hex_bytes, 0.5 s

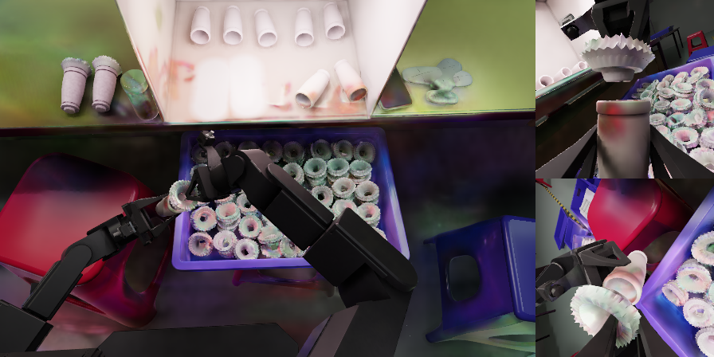R -139 757 314, -71 70 -7, 61 66 43, 18. L -197 811 309, 87 -12 49, 49 42 -76, 46. Camera 750, 3 91 42, 100 -3 0

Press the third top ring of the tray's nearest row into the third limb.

80D82184A8B97F07D0FFF800800800800800800FE5
